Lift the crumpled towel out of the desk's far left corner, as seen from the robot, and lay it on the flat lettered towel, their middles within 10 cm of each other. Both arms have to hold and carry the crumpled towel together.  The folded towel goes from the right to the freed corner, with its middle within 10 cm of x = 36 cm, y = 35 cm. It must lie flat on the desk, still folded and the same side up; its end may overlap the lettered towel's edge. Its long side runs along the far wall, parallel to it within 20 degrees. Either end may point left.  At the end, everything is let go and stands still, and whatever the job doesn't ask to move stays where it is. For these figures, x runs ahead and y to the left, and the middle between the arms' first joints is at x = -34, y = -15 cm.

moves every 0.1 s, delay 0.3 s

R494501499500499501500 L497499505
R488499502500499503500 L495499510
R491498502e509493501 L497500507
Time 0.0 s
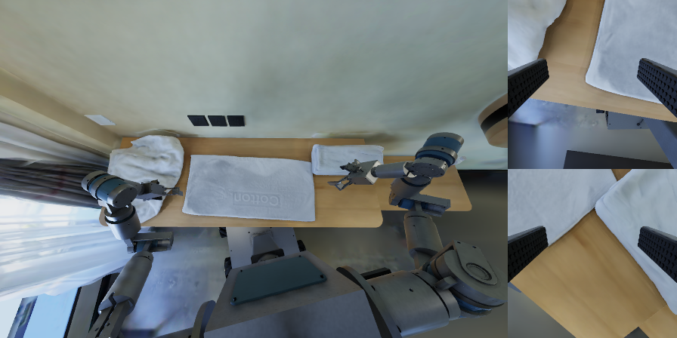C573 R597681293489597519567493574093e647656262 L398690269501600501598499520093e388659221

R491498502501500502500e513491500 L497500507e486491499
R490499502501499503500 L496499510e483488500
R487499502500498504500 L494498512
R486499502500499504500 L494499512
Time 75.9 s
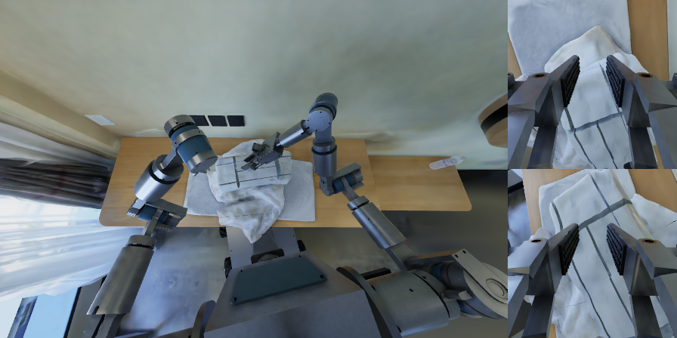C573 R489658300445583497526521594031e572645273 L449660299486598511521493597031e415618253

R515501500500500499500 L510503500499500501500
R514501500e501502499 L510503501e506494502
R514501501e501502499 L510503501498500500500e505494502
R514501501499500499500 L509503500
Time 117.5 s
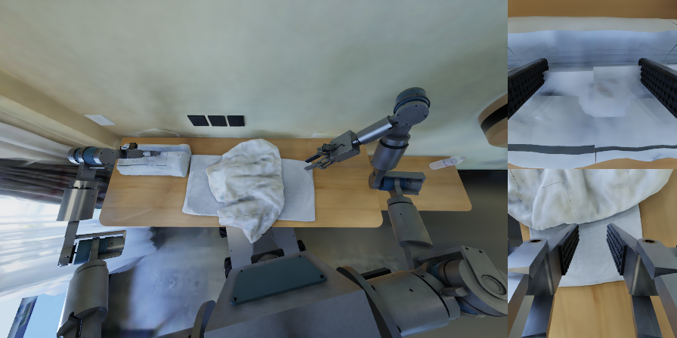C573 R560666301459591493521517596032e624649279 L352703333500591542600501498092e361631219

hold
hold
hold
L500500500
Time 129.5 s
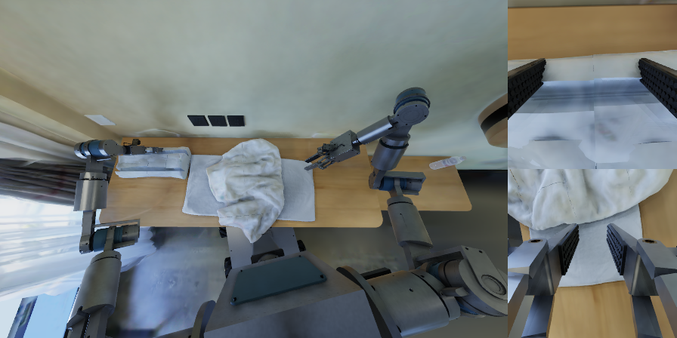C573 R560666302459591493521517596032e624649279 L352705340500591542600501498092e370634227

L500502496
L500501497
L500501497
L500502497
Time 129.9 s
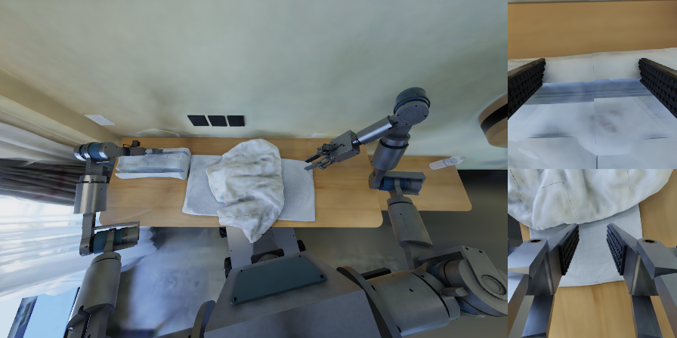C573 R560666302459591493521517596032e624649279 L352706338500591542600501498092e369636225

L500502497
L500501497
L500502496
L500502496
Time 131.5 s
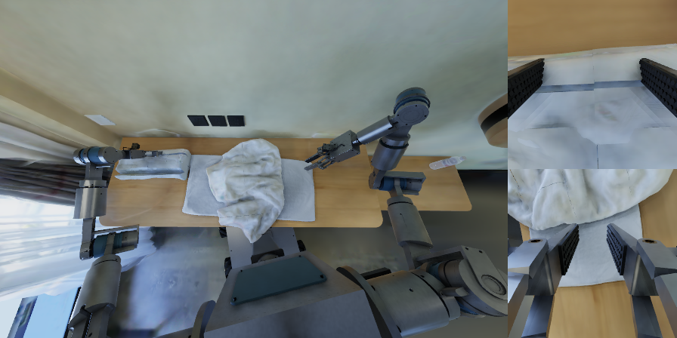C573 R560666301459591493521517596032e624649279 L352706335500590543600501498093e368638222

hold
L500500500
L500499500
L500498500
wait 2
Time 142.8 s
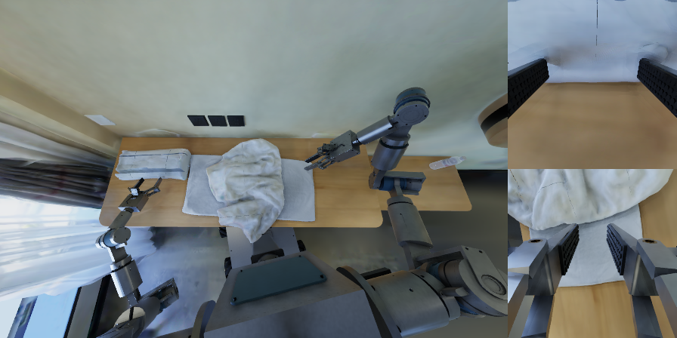C573 R560666301459591493521517596032e624649279 L352712299497555583600501503093e394680159

L501507501
L501504504
L500504507
L500503505
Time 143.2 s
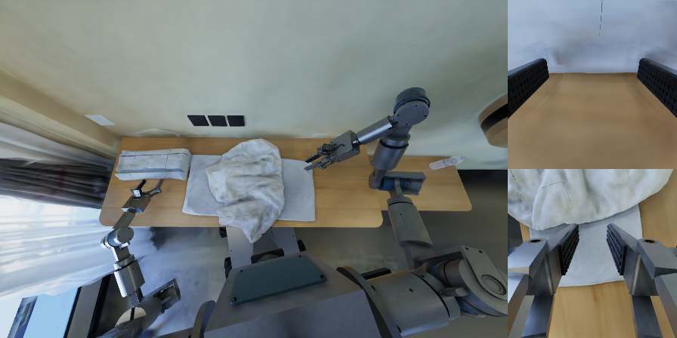C573 R560666301459591493521517596032e624649279 L351717299496555583600500504093e395680158

L500499504
L500496504
L500493503
L500492501
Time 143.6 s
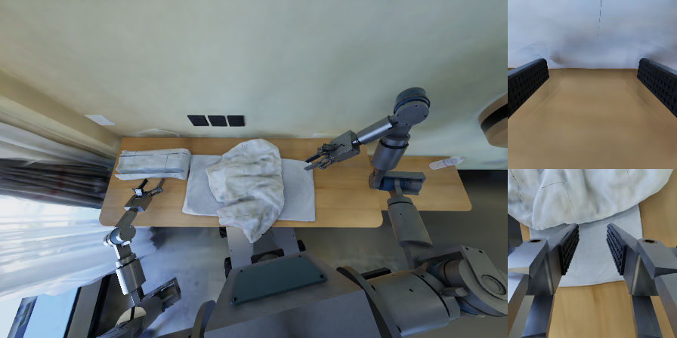C573 R560666301459591493521517596032e624649279 L352719300497555583600500504093e395681159

L500492501
L500492501
L500492501
L500492501e503501505
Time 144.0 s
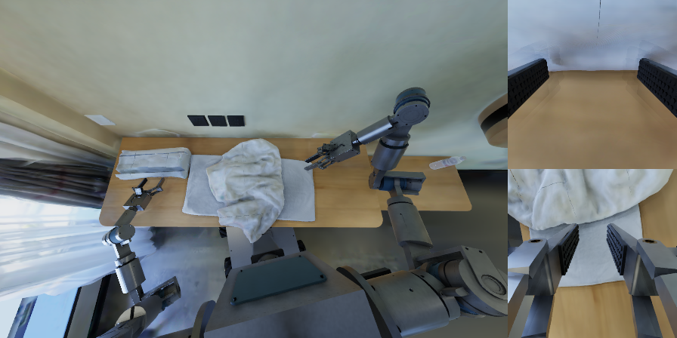C573 R560666301459591493521517596032e624649279 L352717301497556583600500504093e395681160

L500491501e503502506
L500491501
L500492501
L499494501
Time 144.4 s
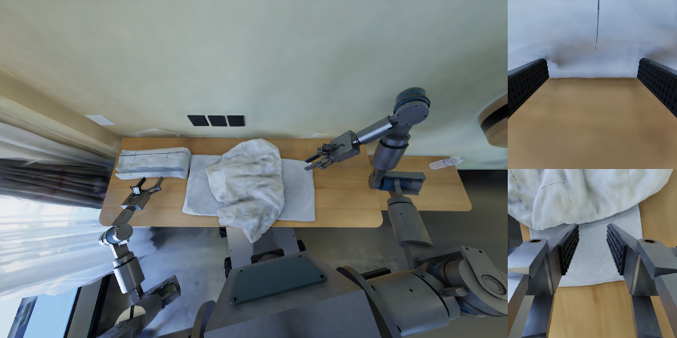C573 R560666301459591493521517596032e624649279 L352714301497556583600499504093e395681161

L499497500
hold
hold
hold
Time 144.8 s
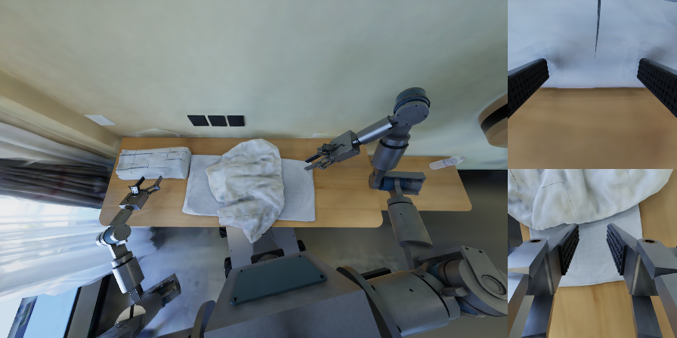C573 R560666301459591493521517596032e624649279 L353712301497556583600499504093e395681162

hold
hold
L500501499
L500502495500501501500
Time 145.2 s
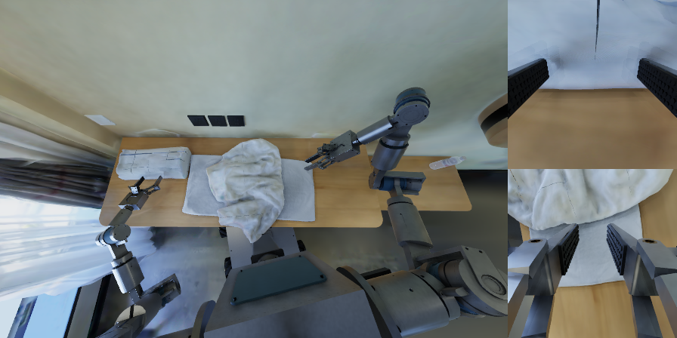C573 R560666301459591493521517596032e624649279 L352711301497556583600499504093e395681162

L500502492
L501499489499500500500
L501496487
L500495486499500500500
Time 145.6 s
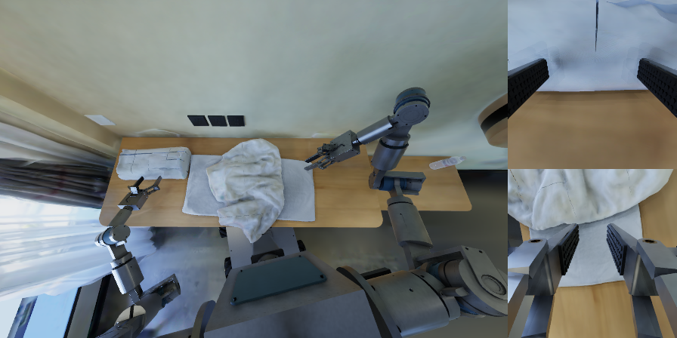C573 R560666301459591493521517596032e624649279 L352711301497555583600500503093e395681161

L500497487
L502484482494500500500
L503471474490500499500e482493506
L502462473488500500500e487498530
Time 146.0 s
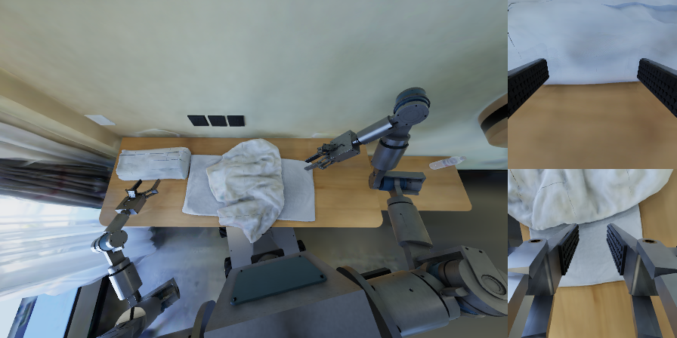C573 R560666301459591493521517596032e624649279 L352709296497556583600501503093e395680158

L503460475486500500500
L503467484490500500500e569497652
L515474490493500495500e548478619
L510485498498499496500
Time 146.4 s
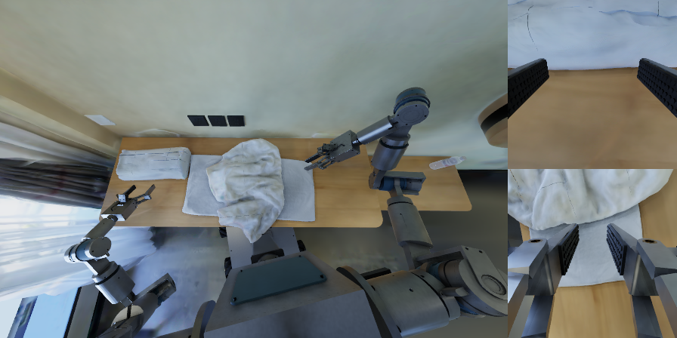C573 R560666301459591493521517596032e624649279 L351698284496568573600503503093e393679168

L501497500
hold
hold
hold
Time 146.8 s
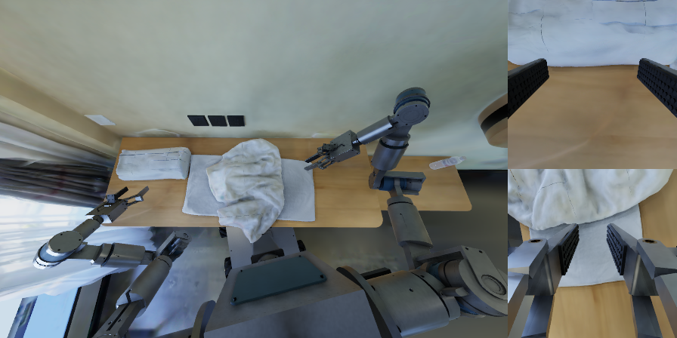C573 R560666301459591493521517596032e624649279 L353688281497574567600501503093e409676206

hold
hold
hold
hold
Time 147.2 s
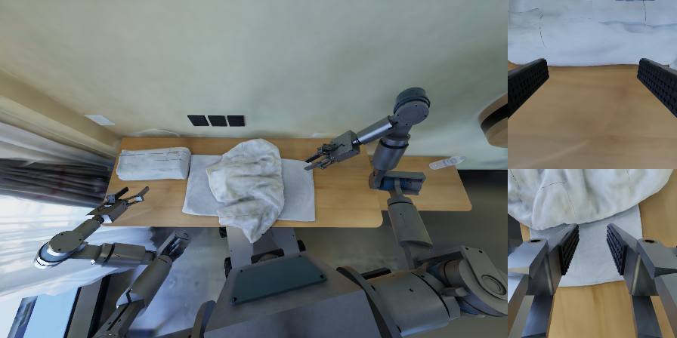C573 R560666301459591493521517596032e624649279 L354689281497574567600501503093e410676206

hold
hold
hold
hold
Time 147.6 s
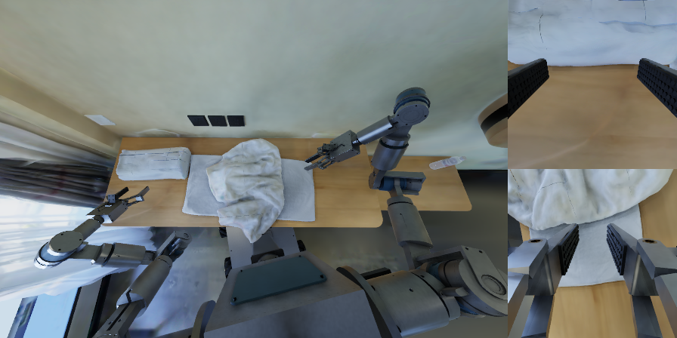C573 R560666301459591493521517596032e624649279 L354689281497574567600501503093e410676206

hold
hold
hold
hold
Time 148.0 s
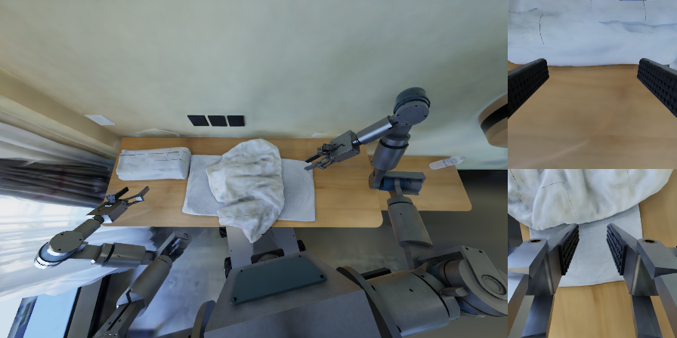C573 R560666301459591493521517596032e624649279 L354689281497574567600501503093e410676206

done
